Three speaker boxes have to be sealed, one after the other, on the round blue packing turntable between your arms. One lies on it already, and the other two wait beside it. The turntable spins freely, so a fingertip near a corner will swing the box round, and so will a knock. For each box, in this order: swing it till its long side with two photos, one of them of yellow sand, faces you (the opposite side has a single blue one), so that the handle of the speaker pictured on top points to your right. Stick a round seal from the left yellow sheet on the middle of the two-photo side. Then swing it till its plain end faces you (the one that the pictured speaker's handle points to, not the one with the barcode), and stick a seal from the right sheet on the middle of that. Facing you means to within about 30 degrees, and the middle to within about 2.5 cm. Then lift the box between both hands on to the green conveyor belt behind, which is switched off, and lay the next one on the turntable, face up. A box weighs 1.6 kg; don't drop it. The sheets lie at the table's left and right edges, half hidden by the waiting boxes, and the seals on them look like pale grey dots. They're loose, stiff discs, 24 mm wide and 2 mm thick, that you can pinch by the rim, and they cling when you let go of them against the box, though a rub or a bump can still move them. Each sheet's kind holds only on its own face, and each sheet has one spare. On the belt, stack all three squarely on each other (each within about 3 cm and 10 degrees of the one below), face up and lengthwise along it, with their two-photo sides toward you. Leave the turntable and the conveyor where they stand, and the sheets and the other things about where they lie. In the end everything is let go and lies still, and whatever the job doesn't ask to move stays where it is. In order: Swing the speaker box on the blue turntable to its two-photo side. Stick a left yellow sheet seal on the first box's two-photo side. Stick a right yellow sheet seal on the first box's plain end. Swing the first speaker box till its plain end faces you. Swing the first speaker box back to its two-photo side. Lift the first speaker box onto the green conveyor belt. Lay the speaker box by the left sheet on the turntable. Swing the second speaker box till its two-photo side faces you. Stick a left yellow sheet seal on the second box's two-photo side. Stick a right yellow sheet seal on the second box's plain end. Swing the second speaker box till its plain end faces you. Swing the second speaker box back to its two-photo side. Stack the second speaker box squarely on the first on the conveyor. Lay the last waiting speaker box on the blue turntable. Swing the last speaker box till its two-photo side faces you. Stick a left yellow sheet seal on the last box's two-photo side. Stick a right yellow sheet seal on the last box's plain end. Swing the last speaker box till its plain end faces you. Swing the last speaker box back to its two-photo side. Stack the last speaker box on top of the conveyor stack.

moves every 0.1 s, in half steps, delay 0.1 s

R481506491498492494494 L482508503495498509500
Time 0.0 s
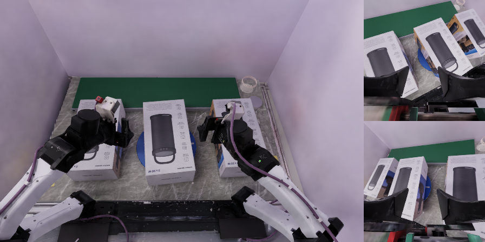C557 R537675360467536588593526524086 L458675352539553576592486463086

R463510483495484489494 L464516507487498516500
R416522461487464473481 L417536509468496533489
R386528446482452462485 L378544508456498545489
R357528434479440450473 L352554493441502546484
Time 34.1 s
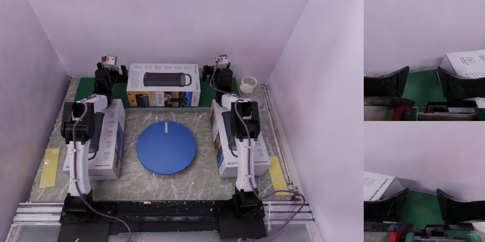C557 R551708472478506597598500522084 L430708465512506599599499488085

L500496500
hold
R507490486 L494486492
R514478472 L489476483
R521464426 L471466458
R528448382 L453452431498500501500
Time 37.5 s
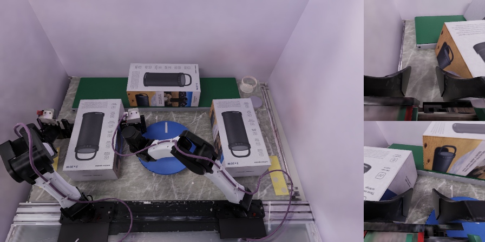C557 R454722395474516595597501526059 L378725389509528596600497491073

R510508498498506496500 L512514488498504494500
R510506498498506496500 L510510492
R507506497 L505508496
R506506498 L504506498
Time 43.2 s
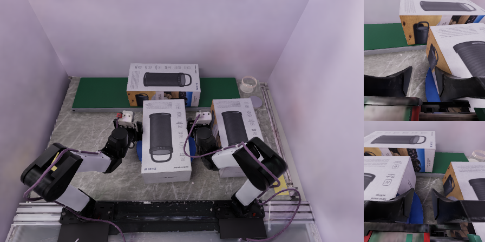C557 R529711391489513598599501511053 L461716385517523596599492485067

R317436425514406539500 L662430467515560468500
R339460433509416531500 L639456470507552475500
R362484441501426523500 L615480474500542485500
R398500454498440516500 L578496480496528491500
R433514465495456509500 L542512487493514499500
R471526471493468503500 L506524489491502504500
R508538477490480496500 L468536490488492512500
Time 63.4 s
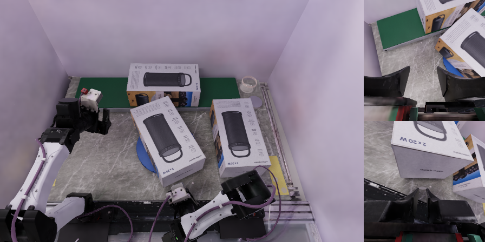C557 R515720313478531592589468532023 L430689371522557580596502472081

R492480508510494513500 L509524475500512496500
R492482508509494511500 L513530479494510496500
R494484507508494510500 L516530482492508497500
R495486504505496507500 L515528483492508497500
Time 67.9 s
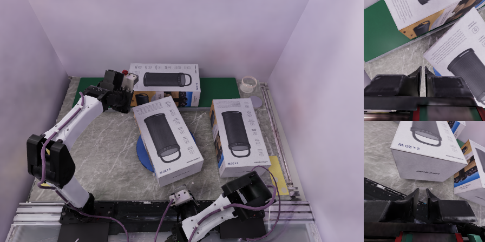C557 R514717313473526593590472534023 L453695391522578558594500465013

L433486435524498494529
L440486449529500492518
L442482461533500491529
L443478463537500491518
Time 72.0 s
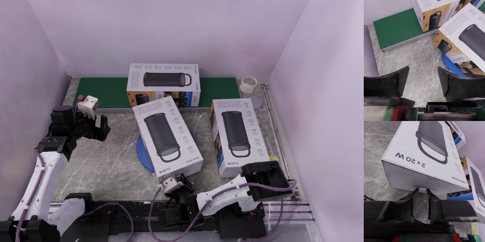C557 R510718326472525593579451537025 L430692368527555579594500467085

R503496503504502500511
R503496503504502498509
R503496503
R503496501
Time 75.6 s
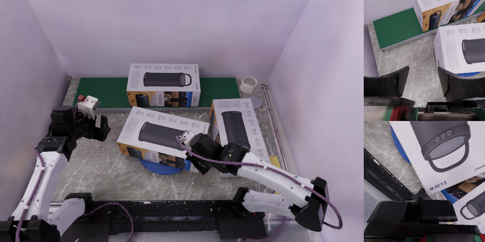C557 R529707335463584540566493575000 L430692368527555579594500467085

R513502542498514516500 L500502504502498499500
R494490516498500516514 L501512517510494498500
R483478496498492516506 L500522530517490495500
R500464489504490520511 L499530550529484492500
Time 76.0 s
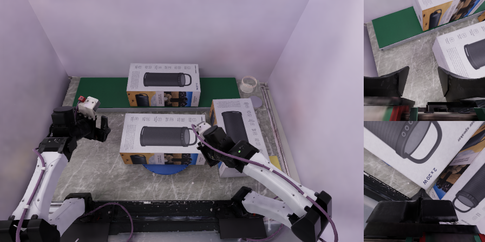C557 R538707343470582549579493560009 L430697368527555579595499468085

R523452488509490522500 L498520568544478490500
R555446507517494525524 L498510583554474490500
R570454516520488526518 L496502593558472489500
R566468533521484524528 L496494595564472488500
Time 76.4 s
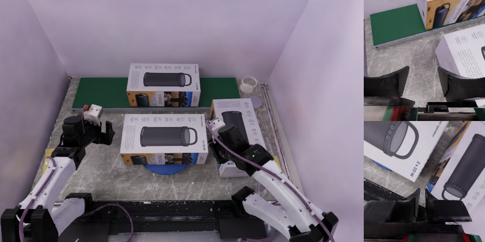C557 R550700346473576559586491550022 L431708372522548585597499475085

R549480544525476522516 L499486591568474487500
R506492571529470523521 L507480573569478488500
R474494602538468523510 L512470560569484488500
R448492628549472523515 L511446547563488491500
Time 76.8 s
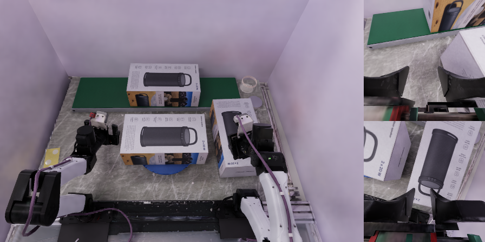C557 R569700354481569570593490535053 L432723381515534593599500484085

R438486641555480522509 L506430541557490491500
R439474638563490526514 L501414534549492492500
R438462632567496530509 L500420526538494493500
R441454618570500533514 L498440516526494494500
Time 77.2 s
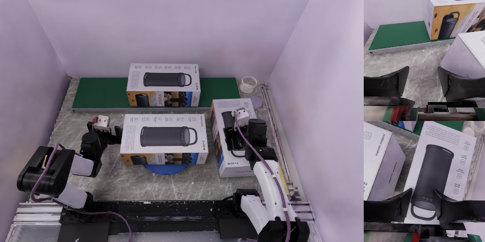C557 R568706368481559578594489532066 L433720384514519597599500486085

R443458602569502536509 L500458511517496495500
R440468584566500537512 L499466509516496496500
R437476568563496536507 L501468508514496496500
R432488559556490531506 L500474506512498497500
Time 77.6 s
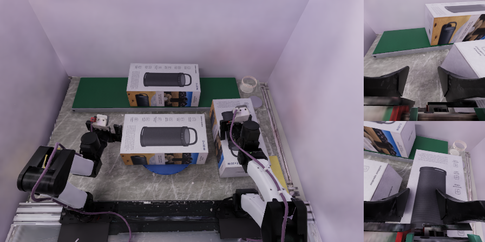C557 R566705382486533593598492518081 L433717385513513598599500487085

R427500553551486524500 L499484503506498498500
R431502538539480516500 L498492501
R438500522530478509500
R443500498516474506500
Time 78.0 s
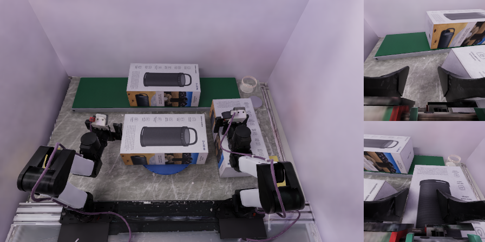C557 R563706393490510599599497510084 L433715386512510599599499488085

R443504487507472506500
R442506485502470506500
R442506485502470504500
R442506485502470504500 L500504500
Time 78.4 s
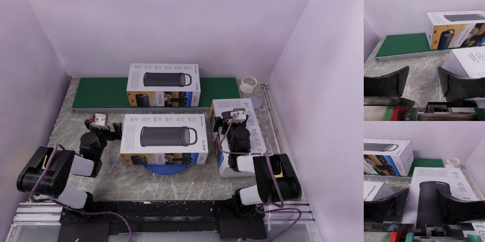C557 R563706393491506599600498509084 L433714386512509599599499488085

R442506485502470504500 L500506500
R444506486499472503500 L500506500
R452506490499474503500 L500506500
R459508491496478502500 L500506500
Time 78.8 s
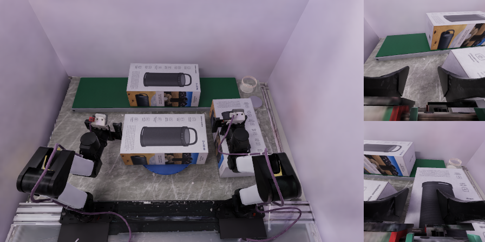C557 R560706393488504599599499512084 L433714386512509599599499488085

R469508493498482501500 L500506500
R475508493498484501500 L500506500
R482508494497488499500
R490508496496492500500
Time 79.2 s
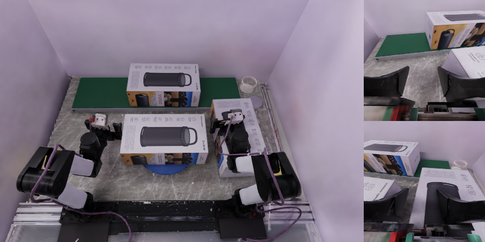C557 R557706392482503598598499518085 L433714386512509599599499488085

R495508498
R499508498
R502506499
R504506498
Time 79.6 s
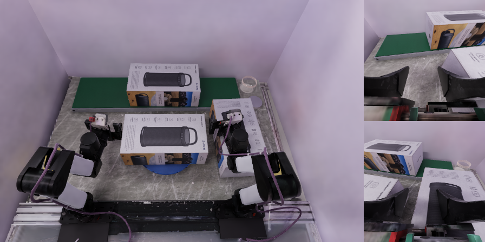C557 R555706392479504598598499521085 L433714386512509599599499488085

R504506500
R504506500
R504506500
R504504500
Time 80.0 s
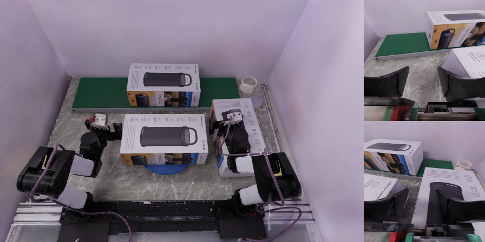C557 R555706392478504598598499522085 L433714386512510599599499488085

R504504500
R504504500
R503504503
R503504503
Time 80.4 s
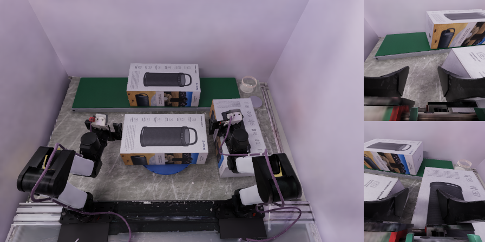C557 R555706392478505597598499522085 L433714386512510599599499488085

R480504500 L519498505
R458504498500504500500 L539498510502502499500
R448502496499500503500 L545494509502508499500
R448502496500492504500 L541486509505510496500
R429496486499474509500 L570472501508528492500
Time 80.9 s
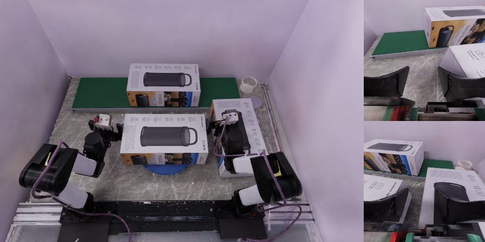C557 R552706391481504598598499519084 L436716386511512599599500489085

R390490477500454515500 L608466494510546487500
R357466465506436524500 L642442486516564480500
R324442453509418533500 L675418477524580475500
R326418454517420536500 L672394480532578473500
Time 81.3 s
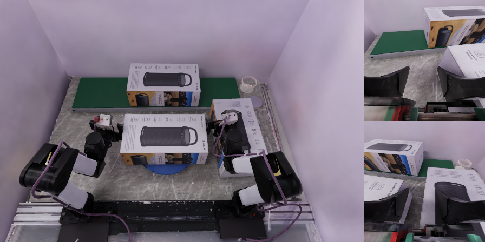C557 R551706391482504598598500518083 L437716386512512599599499488083

R328394457526420541500 L667370484540576470500
R328364457534420544500 L665340485550576468500
R328334457542418548500 L666312487557576465500
R329322459542418548500 L667298489557576465500
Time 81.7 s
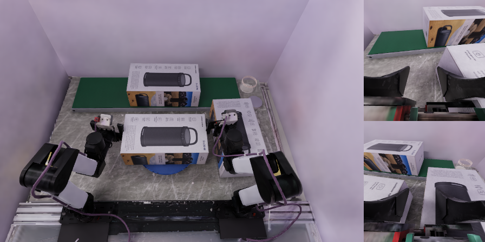C557 R551706391482505598598500518081 L438717386512513598599498488082

R327308460541418546500 L666282491557578465500
R327288466543418545500 L665264496558578467500
R325268471547416545500 L667246499560578466500
R324248483549416544500 L670230507559578464500
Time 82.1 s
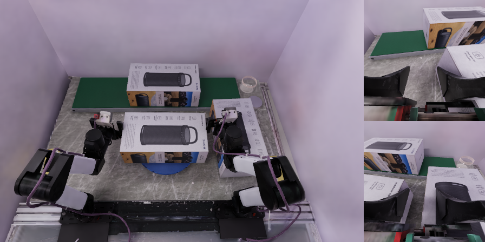C557 R551706392482511598598502518080 L437713387512514598599499488081

R320228491554416545505 L674222507559580464500
R315214498557414543505 L679228514554582464500
R309204500562412544505 L684236514550584464500
R303200500564410543505 L686242515546584465500
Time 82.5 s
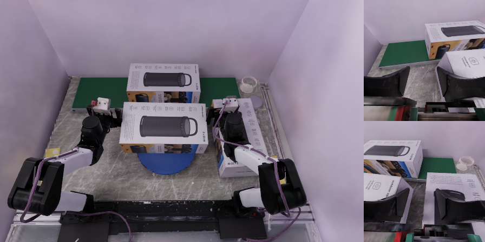C557 R551698398484517597599504516080 L437698395510511599600501490081

R297198503564408543505 L693250510544586466500
R291204508564406543505 L697262510542588465500
R284212508564404543505 L703274512540590466500
R278224509564400543505 L711290516540592466500
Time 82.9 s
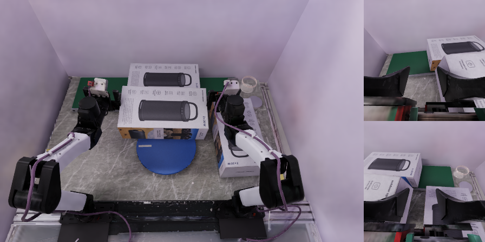C557 R550685409485518597599504514080 L436682406508508599600501492081

R271232507564400543505 L718298517540594466500
R261238509565398542505 L727306519540596466500
R252242509567398541505 L737310522542598465500
R243250513568398543505 L749318524543600467500
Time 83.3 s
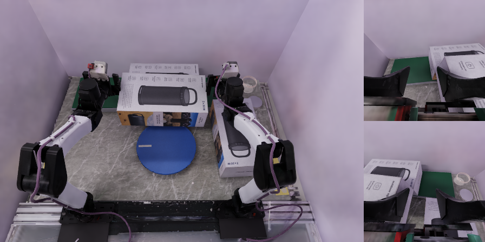C557 R549678422483520597599505516080 L434674419505508600600501495081

R236268518567400541505 L759338523541604468500
R227290515565400540505 L769360521535606470500
R216312511560398540505 L781378519531608472500
R204328507557398537505 L791396517528610473500
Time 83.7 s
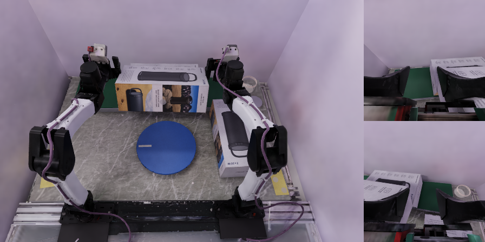C557 R548670438481514597598505518080 L433666435504501600600501496081

R193340503554396536505 L802408512526610474500
R188352495551398535505 L806420506522610475500
R184360485551398533505 L811426502520610476500
R188362470550400531505 L813426490521610478500
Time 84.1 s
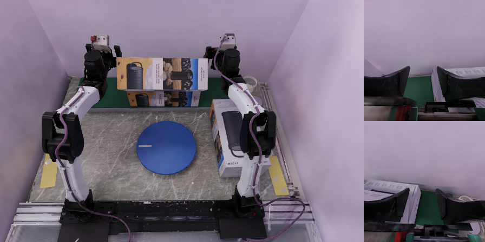C557 R547670455481510598598505518080 L432666451503498600600501497081

R190362463552402530505 L811424482523608477500
R193356447552404530505 L811418465525606477500
R196350437554404531505 L809412457526606478500
R186372419547402530505 L820432440519608479500
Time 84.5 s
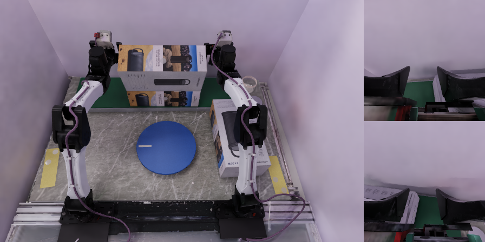C557 R546675466482510598598505518080 L431671462502498600600500498081

R177396408539398527505 L833456430512610482500
R172412397532398525505 L838470421506610482500
R167432395527396523505 L843490417500612485500
R167452395520396522505 L843512419494612485500
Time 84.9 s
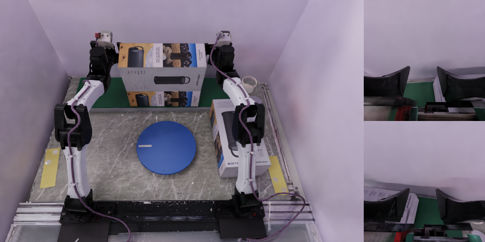C557 R546676469482510598598505518080 L431674464503499600600500497081

R168474397515396520505 L841532419488610488500
R196496411508406514505 L813554429483602490500
R223518423504414509505 L786576438476594490500
R294512450506434504505 L715576460478574494500
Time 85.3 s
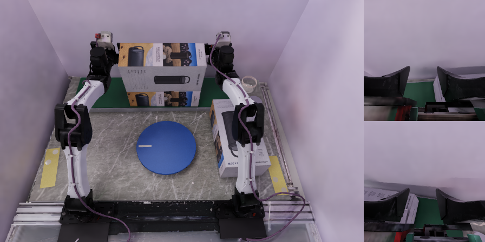C557 R546677470482509598598506518080 L431675464503500600600500497081

R366508476508454499505 L645574478479554496500
R448498494510474494500 L566568487480534498500
R526488511512492488500 L491562495481516501500
R530474509517492489500 L490552491483516501500
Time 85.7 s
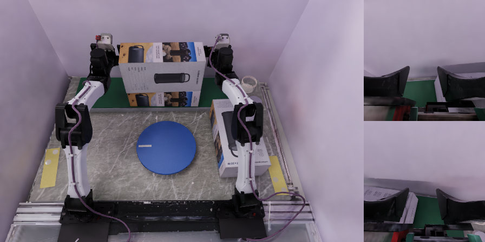C557 R546682470481513597598505518083 L430679465503503600600500497083

R533466512520494491500 L487544490485516500500
R524458511523496493500 L498542490485514500500
R523454514525498492500 L501542491485512500500
R519452514525500492500 L501530493489508500500
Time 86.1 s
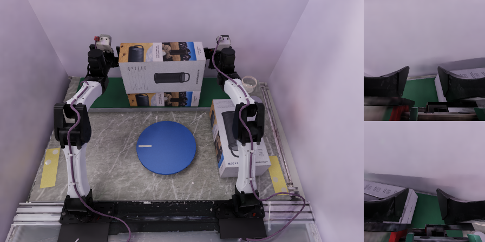C557 R547685469477516596597506522085 L429682465508506600600499493085

R514450513527500493500 L504520494494506500500
R513448514527500493500 L500516496496504500500
R515446515527500493500 L498514496
R513444516528502495500 L498512496
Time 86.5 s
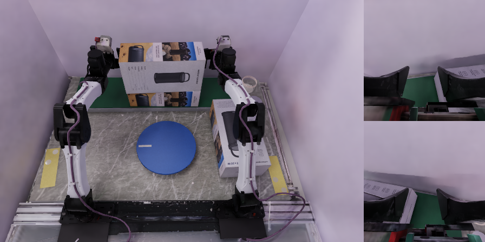C557 R547685469476517596597504523085 L430684464510509599600499490085

R513446514526502495500 L497508497
R507450512523502499500 L497502499
R502458510520502500500 L497498499
R499466507514500503500 L497494499
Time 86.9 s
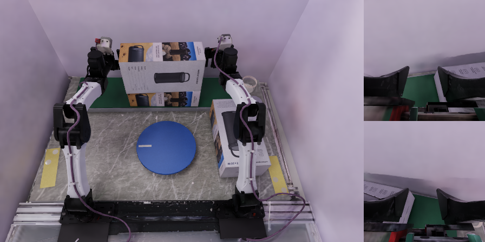C557 R549681471477511597597500523085 L430686464511510599599499489085

R500476504510500502500 L498494501
R499486503505500502500 L498494501
R501492502 L498494501
L500496500
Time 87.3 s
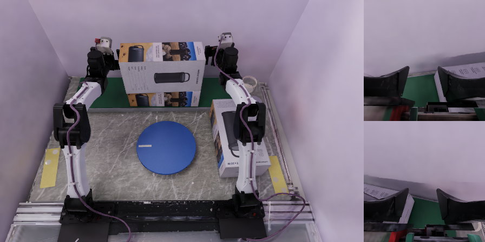C557 R549679471477506597597500523085 L430686464511510599599499489085

L500496500
L500496500
L500496500
R502506484500502500500 L499496483503500501500
R503510466 L498498464504498500500
R507522423504502500500 L498500418509494501500
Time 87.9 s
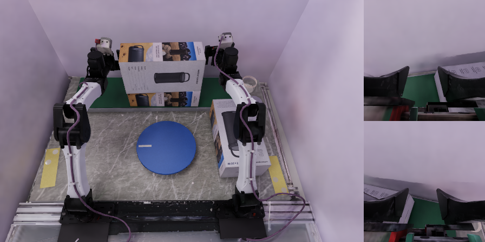C557 R549682471477507597597500523085 L429691462511514598599498490085

R510506385510504502500 L497466384520492500500
R513462356523504503500 L495428359533488501500
R515418350536506504500 L496398356545486503500
R513410351543506504500 L496400356548486501500
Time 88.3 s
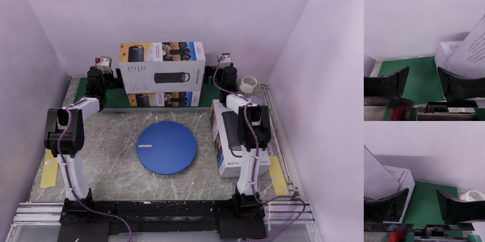C557 R551698453478517596597501523085 L428700443508519598600499493085

R512432352539508505500 L500420357545486503500
R499456359532510504500 L512440363538484502500
R493472364528512504500 L519452369534482503500
R461470393523514503500 L541456400529480503500
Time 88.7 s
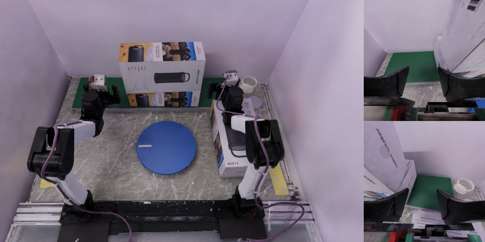C557 R555696430481506598598499519085 L428697418502508600600500498085

R441468416523516503500 L557462428527478502500
R431464460519516503500 L563468476522480500500
R435474484514518503500 L560478503515480500500
R459480515510518502500 L535484531513480499500
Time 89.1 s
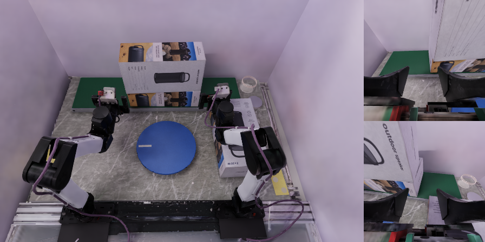C557 R542695418484499599599499516085 L442695407498499600600501502085

R472486538507516501500 L518486553509482501500
R487486551506512500500 L505476563510488498500
R492480549506510500500 L500468563510492498500
R492478542506506500500 L499470559510496498500
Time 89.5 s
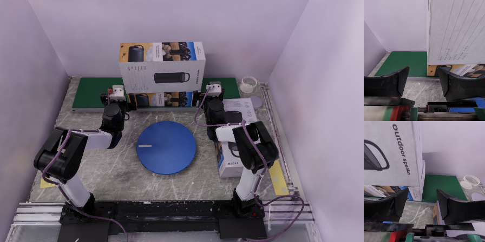C557 R538696424489498599599499511085 L445696415493499600600501507085

R494482542504506498500 L494480557506498500500
R494486544502506499500 L494488557
R496488547502506499500 L493492561
R498490546 L494494563503502501500
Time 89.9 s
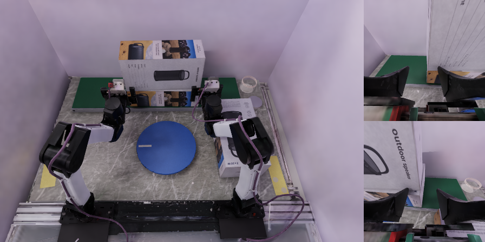C557 R537695429490496599600499510085 L444694421491496600600501509085

R500492548499506498500 L496496562
R502494547499506498500 L498500562
R503496549499506498500 L498504562
R503500549497506497500 L500506561496504502500
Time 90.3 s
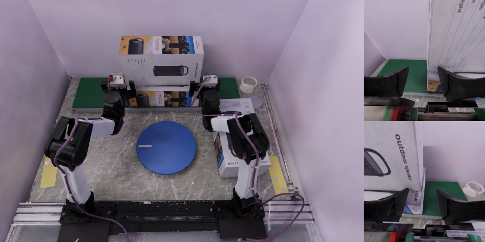C557 R535694435491495599600500509085 L443692429492494600600500508085

R505502548497506497500 L499508559496504502500
R505504548497506497500 L499510559496504502500
R506506545495508498500 L499514559494504502500
R506508539494506496500 L498516553494504502500
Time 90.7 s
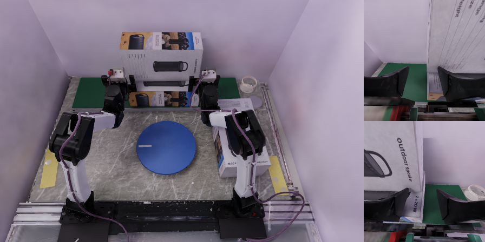C557 R535693442492493599600500508085 L442691437493493600600500507085

R506510534494506496500 L500516546494504502500
R507510523494506496500 L500518530494502502500
R509510516494506496500 L500518522494502500500
R510510509494506496500 L502518514494500500500
